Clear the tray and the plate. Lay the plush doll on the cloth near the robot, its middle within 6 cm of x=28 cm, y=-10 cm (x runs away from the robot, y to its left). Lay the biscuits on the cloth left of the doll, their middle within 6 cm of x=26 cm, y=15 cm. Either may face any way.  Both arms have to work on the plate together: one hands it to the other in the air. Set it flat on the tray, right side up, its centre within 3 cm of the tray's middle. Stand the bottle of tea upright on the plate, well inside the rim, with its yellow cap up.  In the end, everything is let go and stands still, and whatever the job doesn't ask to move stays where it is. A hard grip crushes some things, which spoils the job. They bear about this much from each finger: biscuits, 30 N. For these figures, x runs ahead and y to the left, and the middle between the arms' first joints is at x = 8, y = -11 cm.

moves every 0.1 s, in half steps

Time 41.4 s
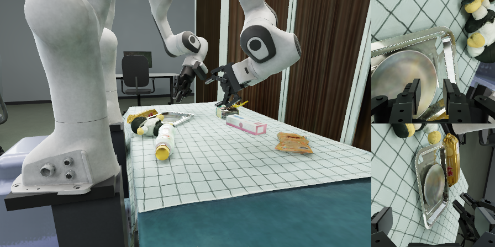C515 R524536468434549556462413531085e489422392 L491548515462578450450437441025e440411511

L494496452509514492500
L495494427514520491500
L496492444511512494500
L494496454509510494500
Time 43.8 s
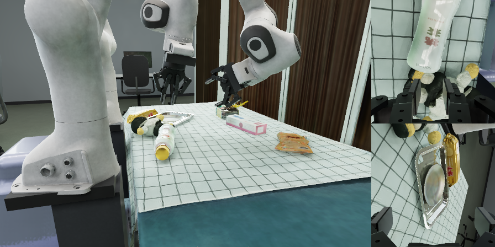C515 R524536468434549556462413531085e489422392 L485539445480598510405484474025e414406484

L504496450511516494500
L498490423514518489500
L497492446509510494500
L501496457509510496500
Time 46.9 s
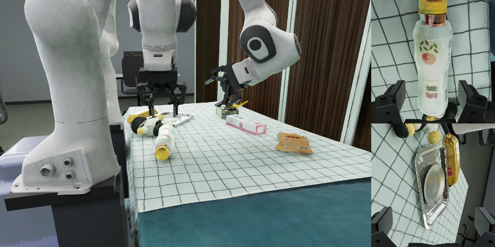C515 R524536468434549556462413531085e489422392 L484544418499595531400499500056e438410480

L497564515500502498529
L499562515500500498520
L502556518500500498510
L502536510
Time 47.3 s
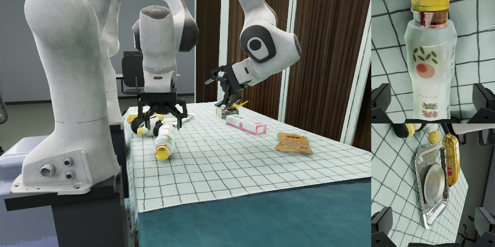C515 R524536468434549556462413531085e489422392 L483558422500595531400500500085e448415479

L502528508
L502526508
L500532510
L500528508
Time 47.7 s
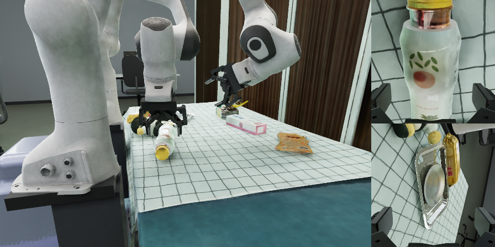C515 R524536468434549556462413531085e489422392 L483564423500595531400500500084e452417478

L501514504
L500512502
L500514502
L501518504
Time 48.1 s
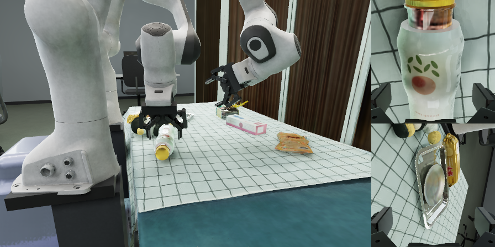C515 R524536468434549556462413531085e489422392 L483566424500595531400500500084e454418478

L501516504
L501514504
L500510502
L500504502
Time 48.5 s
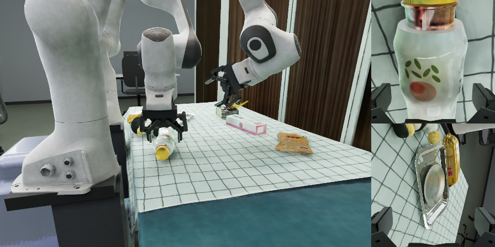C515 R524536468434549556462413531085e489422392 L483569425500595531400500500084e455420477

hold
hold
hold
L500500500498500500460
L500500500498500500460
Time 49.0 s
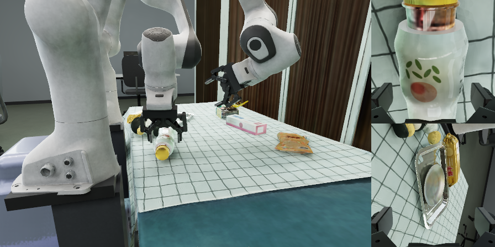C515 R524536468434549556462413531085e489422392 L483569425500595531400500500081e455420477

L498500502500500500460
L500498500500500500460
L500498500500500500460
L500500500500500502460
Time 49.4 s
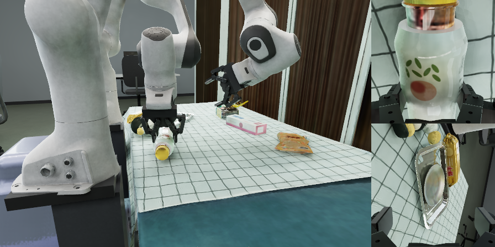C515 R524536468434549556462413531085e489422392 L483568425501595531400500501050e455419477

L500502500500500502460
L500502500500500500460
L500502500500500500460
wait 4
L500480500
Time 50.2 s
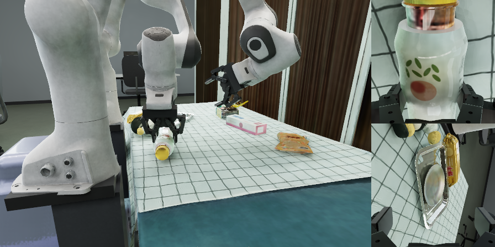C515 R524536468434549556462413531085e489422392 L483568425500595531400500500050e454419478

L500458500
L500424502
L500406502
L496404501
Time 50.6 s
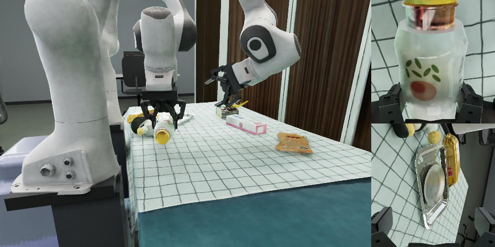C515 R524536468434549556462413531085e489422392 L484557425500595531400500500050e444413480

L496408501
L497410517493502504490
L499410533484504503490
L498440558475506505490
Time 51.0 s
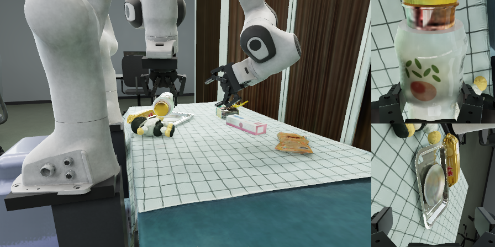C515 R524536468434549556462413531085e489422392 L484537429499597524400498502050e418406482

L495468564469506507490
L496492548475504505490
L500496547474506503490
L498494547468508505490
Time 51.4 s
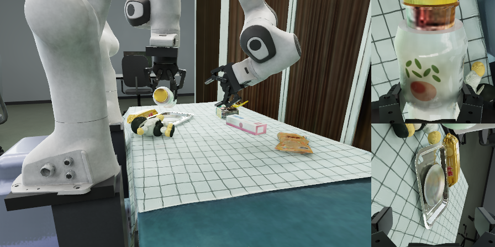C515 R524536468434549556462413531085e489422392 L483535441494600505400494507050e402406487

L497496546473506506490
L499498551474506503490
L499494543470506504490
L501494545474504503490
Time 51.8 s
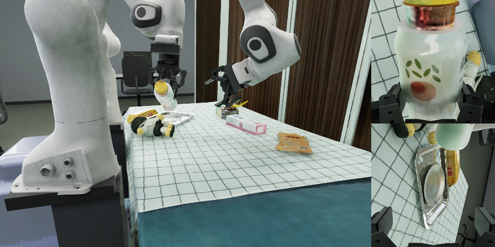C515 R524536468434549556462413531085e489422392 L483536452490598486401492512050e398406492

L499496551476506503490
L499492543471508506490
L501492543473504506490
L500496551474504503490
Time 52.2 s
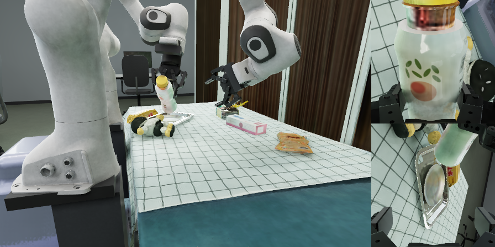C515 R524536468434549556462413531085e489422392 L482536463485594469402490517050e398406497

L502492547470508504490
L501494545473506506490
L505496552475506505490
L504494546470508504490
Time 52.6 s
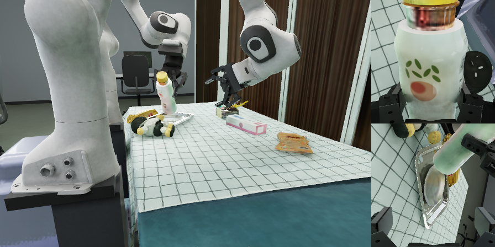C515 R524536468434549556462413531085e489422392 L482536473479586453403490524050e404405500

L503492544474504503490
L505494552474504503490
L502492547471508506490
L506494546475504505490
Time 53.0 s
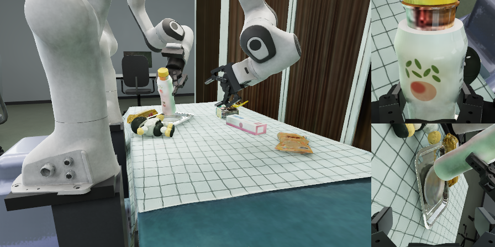C515 R524536468434549556462413531085e489422392 L481537485474574438405491528050e415405503

L507496554477506505490
L501488545471510506490
L504490546473504506490
L506498558474504503490
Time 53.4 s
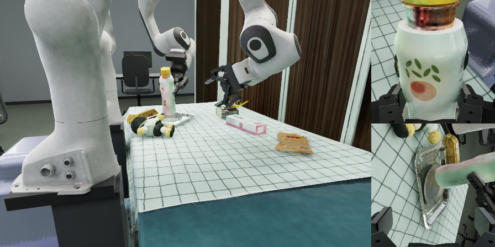C515 R524536468434549556462413531085e489422392 L481537495470562428406492533050e430407506

L502488547470508504490
L505490544475506505490
L508496556475504505490
L502490551469508507490
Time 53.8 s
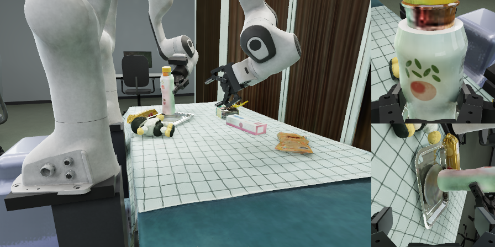C515 R524536468434549556462413531085e489422392 L481537504464548420408494538050e445412511

L504490548473506506490
L506506548480504502490
L505504525482504502490
L504506530480504504490
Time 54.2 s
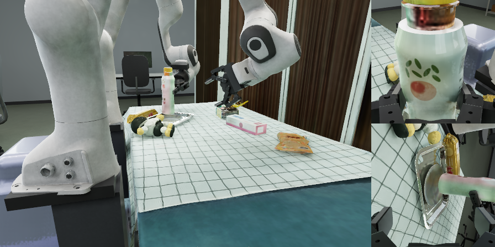C515 R524536468434549556462413531085e489422392 L481539514459531414409497542050e460423518

L505510532484504501490
L504498518488502501490
L505498503
L504504499
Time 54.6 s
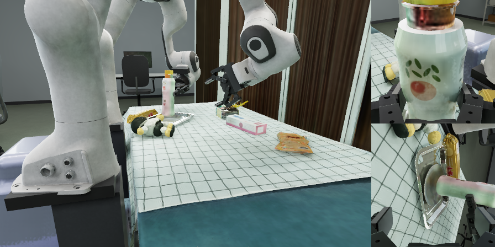C515 R524536468434549556462413531085e489422392 L481542518458526413410499543050e465429522

L504510499
L506508499
L506504499
L506504499
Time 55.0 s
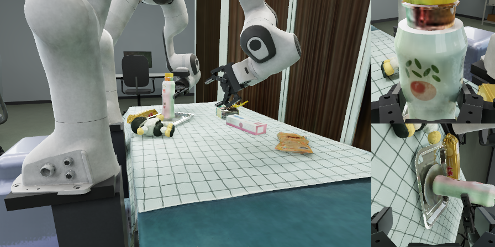C515 R524536468434549556462413531085e489422392 L480545518458526413410499543050e467431523

L505504497
L505498497
L505492497
L506490499
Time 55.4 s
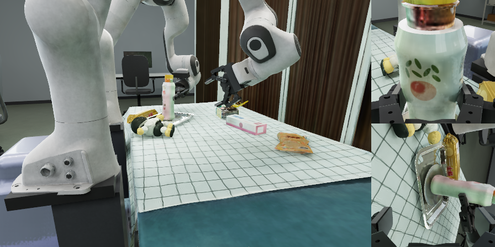C515 R524536468434549556462413531085e489422392 L480547518458525413410499543050e468432523

L506490499
L505490497
L504492497
L502496498
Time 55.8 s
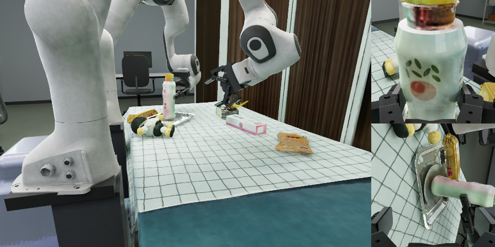C515 R524536468434549556462413531085e489422392 L481546518458525413410500543050e467432523

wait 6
L500504500
L500508500
L500512500
L500516502
L500516502
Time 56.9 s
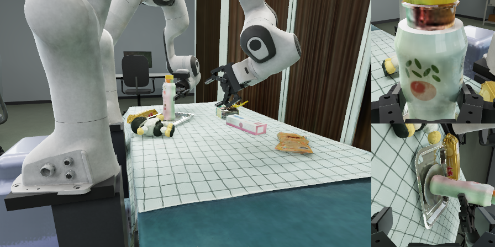C515 R524536468434549556462413531085e489422392 L481547518458525413410499543050e468432523

L500514502
L500514502
L500516502
L500518502
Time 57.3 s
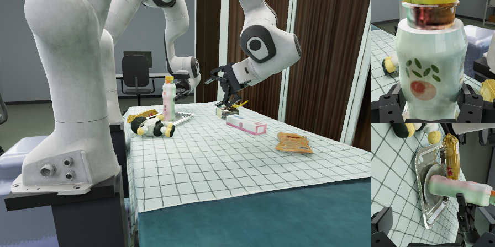C515 R524536468434549556462413531085e489422392 L481548518458524412410499543050e469433524

L500520502
L500500500500500500490
hold
hold
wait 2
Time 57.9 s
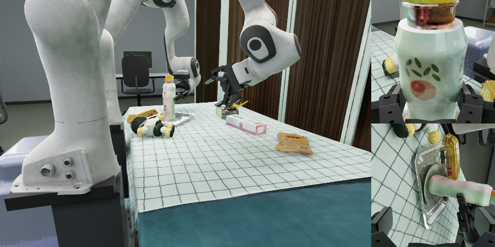C515 R524536468434549556462413531085e489422392 L481548518458524412410499543050e469433524

L500502500500500500535
L500502500500500500535
L500502502500500500535
L501502504500500500527
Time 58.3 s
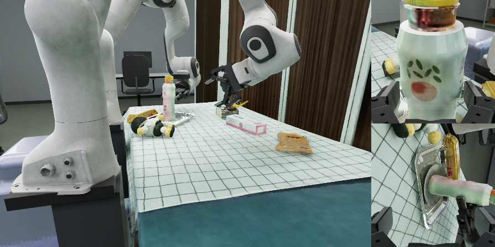C515 R524536468434549556462413531085e489422392 L481548518459523412410500543072e469434524

L508498521500500500518
L518494537500500500509
L523490550
L520490547
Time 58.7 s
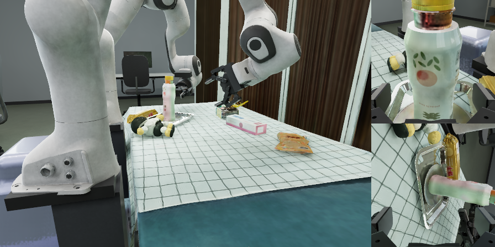C515 R524536468434549556462413531085e489422392 L485546525459524412409500542085e469435527

L516492538
L513496532
L508498521
L506500517
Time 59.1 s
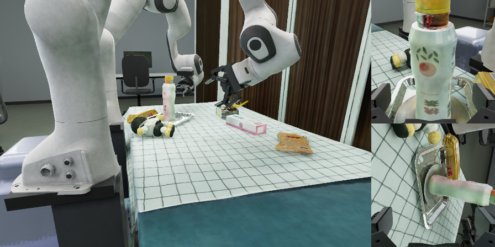C515 R524536468434549556462413531085e489422392 L487544531459524412409500542085e470438529

L505498515
L508498517
L505500515
L505500513
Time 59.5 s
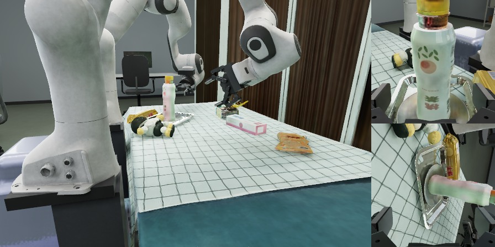C515 R524536468434549556462413531085e489422392 L489543534459524412409500542085e470439531

L505500513
L505500513
L502502508
L500504502
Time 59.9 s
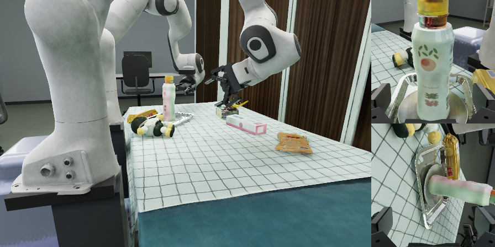C515 R524536468434549556462413531085e489422392 L489543535459524412409500542085e470440531

hold
hold
hold
hold
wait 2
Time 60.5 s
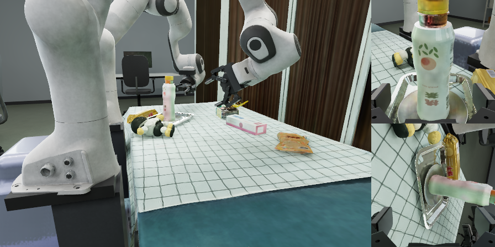C515 R524536468434549556462413531085e489422392 L489543535459524412409500542085e471440532

hold
hold
hold
hold
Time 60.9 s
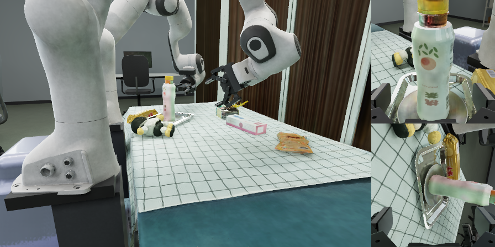C515 R524536468434549556462413531085e489422392 L489543535459524412409500542085e471440532

hold
hold
hold
hold
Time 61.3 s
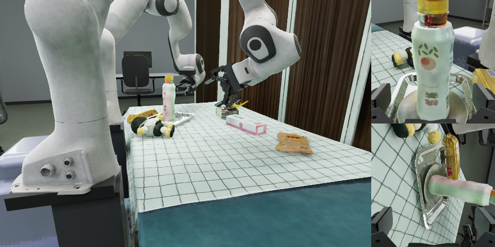C515 R524536468434549556462413531085e489422392 L489543535459523412409500542085e471440531

hold
hold
hold
hold
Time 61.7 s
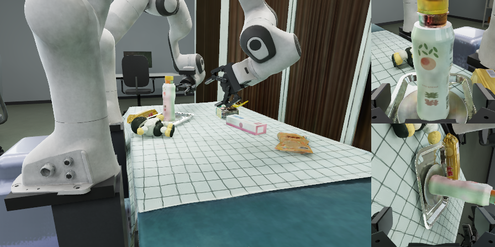C515 R524536468434549556462413531085e489422392 L489543535459524412409500543085e471440531

done
